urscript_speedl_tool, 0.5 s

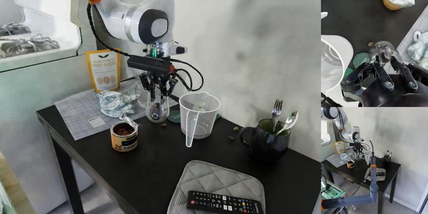R 1 386 685, 0 100 0, -90 0 43, 36. Camera 474, 1 52 85, 100 -3 0

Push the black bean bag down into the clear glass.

speedl(in_tool([0.000, 0.000, -0.056, 0.00, 0.00, 0.00]), a=5)
rq_move(150)
